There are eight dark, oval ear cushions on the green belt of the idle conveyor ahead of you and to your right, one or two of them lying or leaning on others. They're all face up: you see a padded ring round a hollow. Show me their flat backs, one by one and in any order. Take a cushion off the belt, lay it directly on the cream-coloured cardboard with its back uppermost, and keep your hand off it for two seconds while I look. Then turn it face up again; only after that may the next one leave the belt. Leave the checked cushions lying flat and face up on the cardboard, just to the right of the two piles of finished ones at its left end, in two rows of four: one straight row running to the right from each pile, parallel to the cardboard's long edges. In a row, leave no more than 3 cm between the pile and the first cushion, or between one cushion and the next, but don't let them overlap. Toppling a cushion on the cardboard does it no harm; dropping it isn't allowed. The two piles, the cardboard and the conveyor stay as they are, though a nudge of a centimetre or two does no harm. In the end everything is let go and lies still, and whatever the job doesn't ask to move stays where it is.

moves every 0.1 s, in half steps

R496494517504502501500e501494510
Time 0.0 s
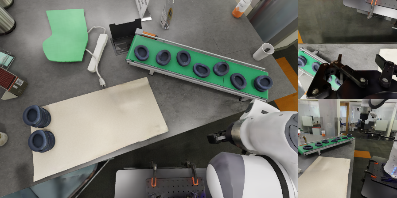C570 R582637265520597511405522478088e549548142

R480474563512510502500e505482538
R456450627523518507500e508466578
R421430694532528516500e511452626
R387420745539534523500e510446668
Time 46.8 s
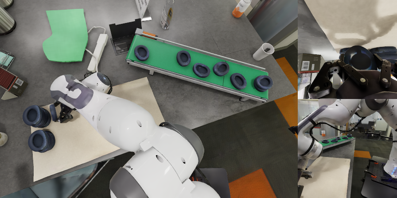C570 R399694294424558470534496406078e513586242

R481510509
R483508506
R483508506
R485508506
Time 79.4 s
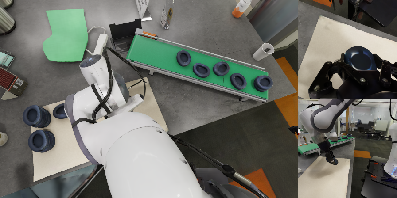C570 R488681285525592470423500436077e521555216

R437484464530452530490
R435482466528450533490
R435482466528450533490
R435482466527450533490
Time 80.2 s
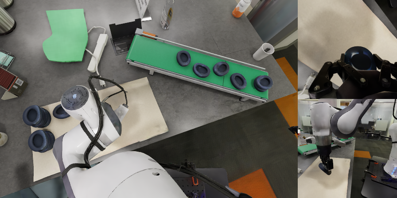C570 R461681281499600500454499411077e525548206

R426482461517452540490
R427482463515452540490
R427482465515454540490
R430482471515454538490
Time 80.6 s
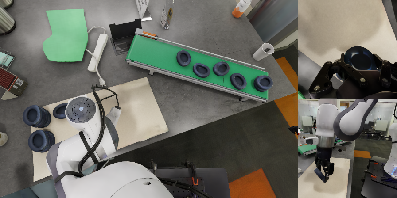C570 R447680277477597502473496404077e525548205

R430484475515454538490
R430488477515454538490
R429492481513454539490
R425494486511454539490
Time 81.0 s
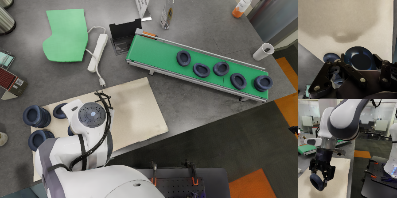C570 R435679272457590498492495400077e524549206

R420492490511454539490
R416494493509456539490
R414494489505454540490
R414498487501456540490
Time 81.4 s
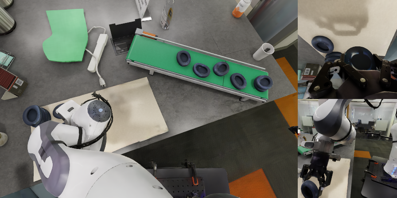C570 R423678270442580490512496401077e522553213

R416502489501456540490
R424524490499464540490
R436542490499470536490
R455542494502478528490
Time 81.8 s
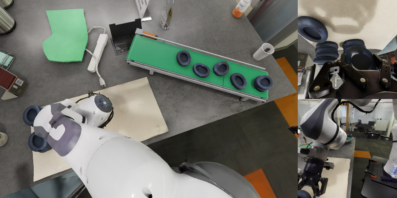C570 R412682268430568477526495404077e520560223

R469544494503484522490
R477538495504488518490
R481532492504490516490
R487524492506492513490
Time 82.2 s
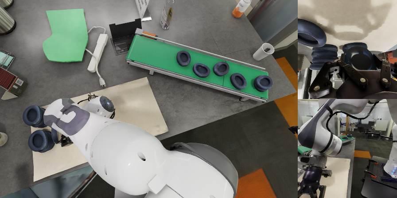C570 R408689268426562474529495404077e518566230

R491520491506492511490
R495516491507492509490
R497514490507492509490
R497512490507492509490
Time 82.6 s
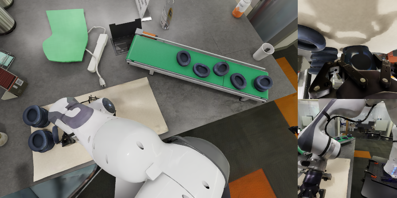C570 R407692268424559474529496405077e518570233

R497512490507492507490
R499514490507492507490
R499510490507494507490
R501506490507494505490
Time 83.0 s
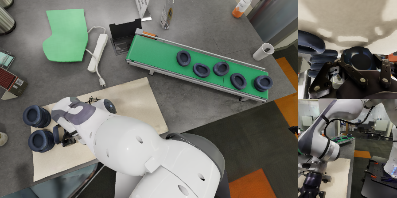C570 R406695268423557473529495405077e517572235

R503500490507492505490
R503496490508492503490
R503498490508492503490
R505498489508492503490
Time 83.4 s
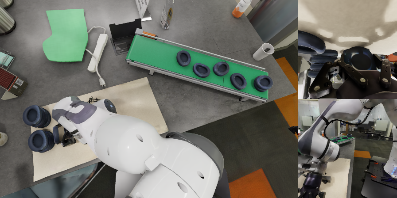C570 R406695268422557473530497405077e517572235

R505498489506494503490
R505498491504496501490
R507498491
R507498493
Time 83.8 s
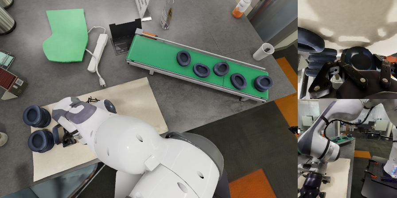C570 R406695267422557473532499405077e517572235

R507498495
R505498495
R506498497
R506498497
R506498497
R504498497
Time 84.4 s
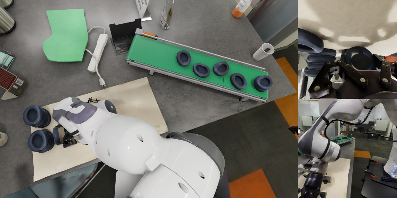C570 R406695267422556473533499405077e518572235

R504498499
hold
hold
R499498504
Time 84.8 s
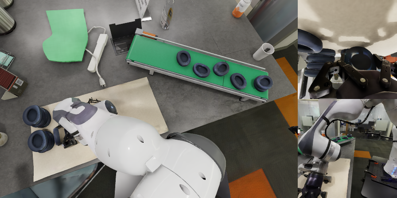C570 R407695266422557473533499405077e518572235

R499498504
R498498502
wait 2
R498500502500500500514
R498500502500500500511
R498500502500500500511
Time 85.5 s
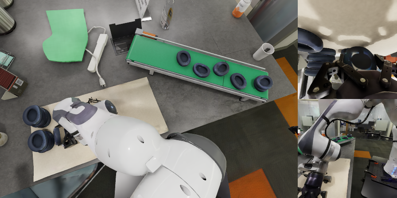C570 R407695266422557473533499405085e518571235

R498500502500500500506
hold
hold
hold
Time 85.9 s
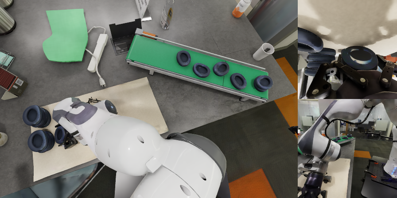C570 R407695267422557473533499405088e518571235

hold
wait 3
R517484508
R536466513
R555436517504500487500
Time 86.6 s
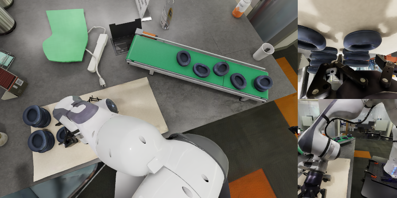C570 R408693269422557474532500405088e519570233

R569412515507500475500
R567400505511498460500
R560394494516498450500
R553402487517498445500
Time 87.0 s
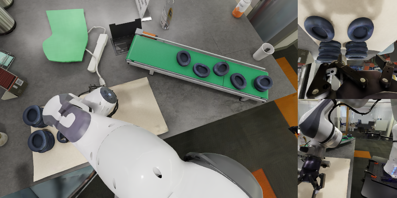C570 R415679273432570476533499406088e522559224

R549410488519500443500
R543428490518502451500
R540444495517504457500
R533472494509502473500
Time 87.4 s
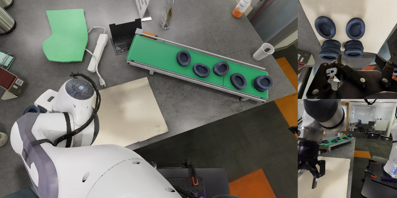C570 R419666273450585483533500406088e523551211

R527492494504502481500
R522508495501500490500
R516512496501500492500
R511512494501498494500
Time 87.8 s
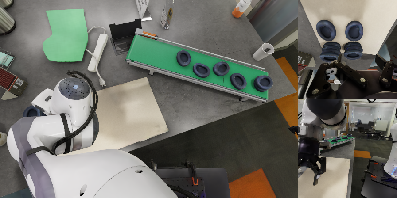C570 R421665273453587484532500405088e524550209

R509510493501498494500
R505506493
R503502496
hold
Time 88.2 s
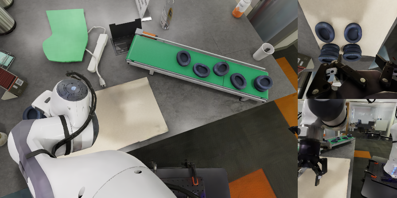C570 R422666272455588484532499405088e524550209

hold
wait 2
R506500511500504500500e502500502
R524500541500516498500e505502507
R552504588501532496500e512504517
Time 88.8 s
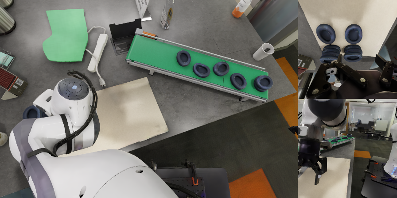C570 R424666274456588485529499404088e525550210

R587506642501550496500e520506530
R624506691503570496500e530510540
R663508727505586495500e537512550
R621508670504564497500e526512541
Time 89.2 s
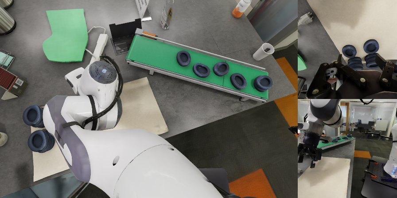C570 R444665300457590501495499400088e529550213

R642510677504572499500e528516547
R673510693504586499500e533520552
R633510654506568501500e524520547
R680510670506576501500e535522552
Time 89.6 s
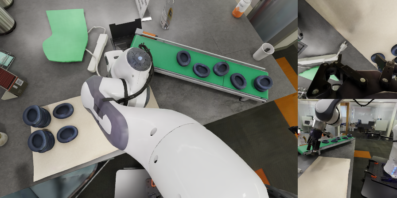C570 R471665324463591518458501409088e535551217

R719508679509588505500e546524555
R668508641507570505500e535522548
R706506640509576507500e545524549
R732502637511584509500e551526548
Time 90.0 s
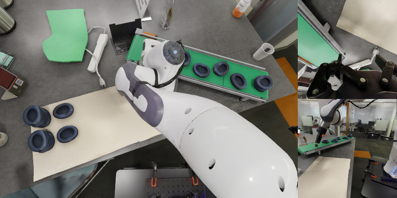C570 R503664344472590534426502433088e542552221

R675502606509564507500e540524541
R701502599511568507500e546524540
R712498591513572508500e549526538
R729496585515576510500e553526537
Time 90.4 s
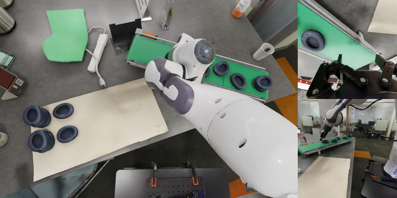C570 R537662356485588546406502466088e549553224

R721498570515568510500e555526535
R683502555513554508500e547524532
R618504541511536505500e532522528
R557508535508520503500e517520524
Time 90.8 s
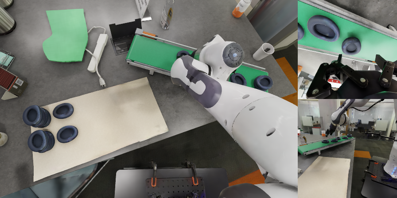C570 R565661360496585552400500492088e555555226

R514508530506510503500
R498510529506504501500
R497510527506502501500
R497512527
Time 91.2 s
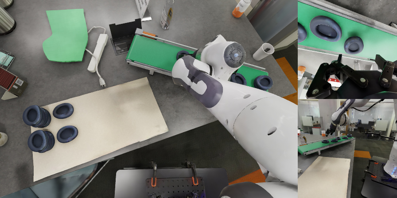C570 R566661361497585553400500495088e555555226

R499512524
R499512522
R502508516
R503504510
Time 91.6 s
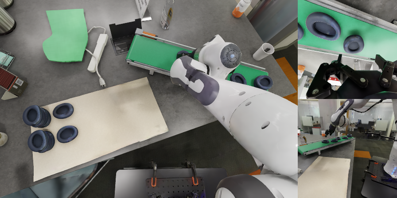C570 R566662364497584555400500495088e556557228

R504498503
R502496500
R500496498
R497498496
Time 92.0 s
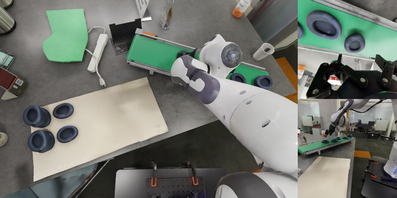C570 R566662364497583555400499496088e556557229

R497498494
R499498494
R499500494
R499500494
R499500494
R499500494
R499500494
R499500494
R499500494
R499500494
R499498494
R499498496
R499496496
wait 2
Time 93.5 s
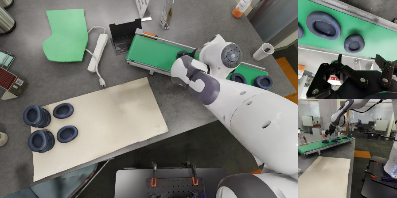C570 R566662364497583555400499496088e556557228

hold
hold
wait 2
R501520508506500499500
R502538516512502500500
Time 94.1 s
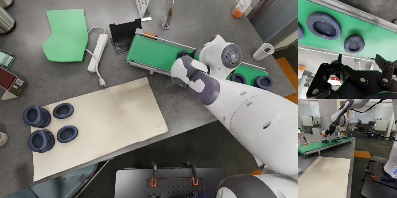C570 R566662364497583555400500495088e557557229

R503556524518502502500
R504572532522502501500
R507576541522504501500
R510572547520504501500
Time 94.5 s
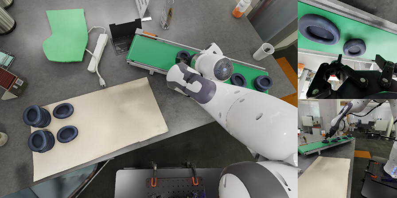C570 R566671365497578562400500495088e560561233

R508550543516504502500
R507536550512504502500
R505526556510502503500
R504522558508502501500
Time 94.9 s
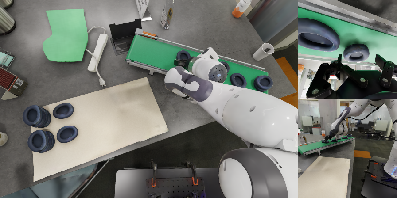C570 R566677368497576565400500496088e563566238

R503518550508502501500
R504520548508502501500
R502520544506502499500
R502518544506502499500
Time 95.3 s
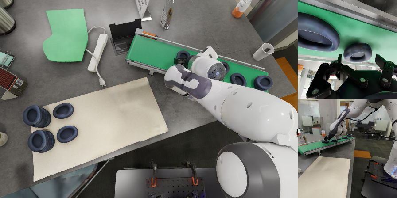C570 R566678371497576565400499496088e564569240

R500518544506502499500
R502520542506502499500
R503520540
R505518536
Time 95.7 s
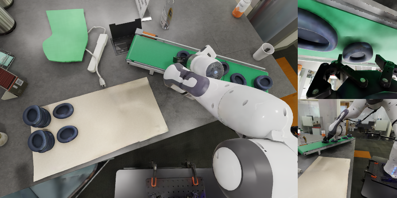C570 R566680374496575566400499496088e563571242

R506514531
R506512527
R505510524
R505510524
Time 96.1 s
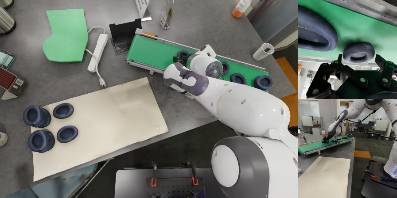C570 R566680375497575566400499496088e563573243

R505510520
R502508516
R501504510
hold
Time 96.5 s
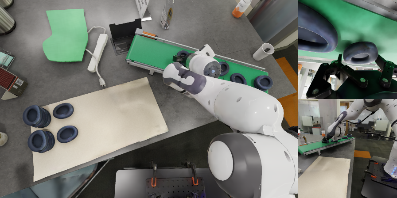C570 R566682378497574567400500497088e563575245

hold
R501496496
R501496496
R499498494
R499498494
R499498494
R499498494
R499498494
R499498494
R499498494
R499498494
R499498494
R499498494
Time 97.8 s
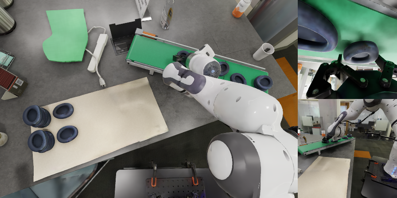C570 R566682378498574567400500497088e563575245

R499498496
R501498496
hold
hold
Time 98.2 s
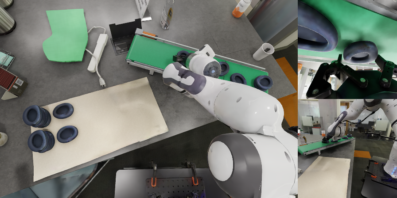C570 R566681377498574567400500497088e563575244

hold
hold
hold
R498500502500500500460
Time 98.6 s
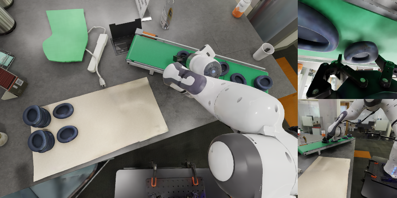C570 R567681377498574567400500497086e563575244

R498500502500500500460
R498500502500500500460
R498502500500500500460
R498502500500500500460
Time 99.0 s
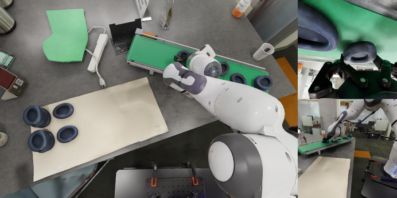C570 R567681377498574567400500497077e563575244

R498502500500500500460
R498502500500500500460
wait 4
R497478496492500501490
R499454490486500500490
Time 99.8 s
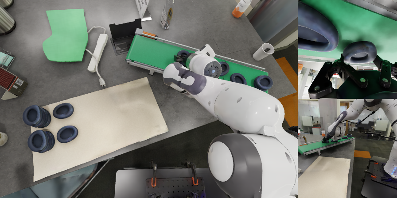C570 R566681377498575566400500497077e562573243

R492422473472498500490
R487396459462498499490
R472402439455496498490
R460420425453494498490
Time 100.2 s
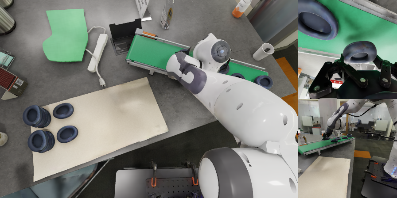C570 R564670371497586551400500495077e554564237

R468452438464496499490
R467478432464494499490
R464492426461494497490
R467496436467494496490
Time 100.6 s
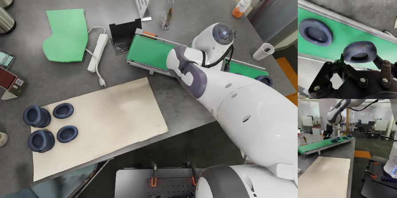C570 R559666361497594534400500493077e550559231

R459488435465494497490
R454484429463492497490
R460482441467492496490
R458480441467492496490
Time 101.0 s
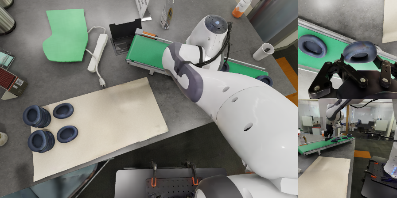C570 R553666349498599516401500490077e548557228

R455482437463492495490
R461486447469492496490
R456488445467492496490
R454492440465492495490
